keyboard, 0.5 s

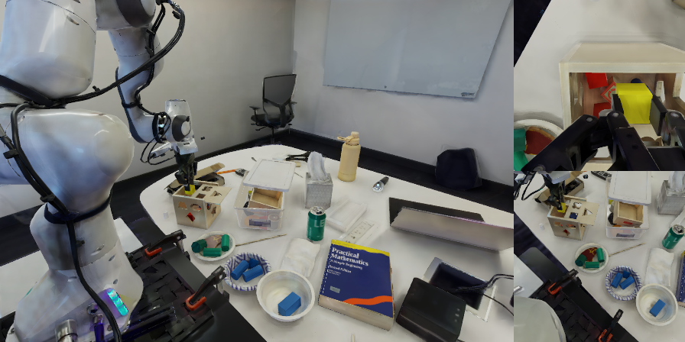R -284 500 890, -1 100 0, 27 1 96, 29. Camera 649, -1 44 90, 100 2 0

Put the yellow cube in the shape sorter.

> f15 x29
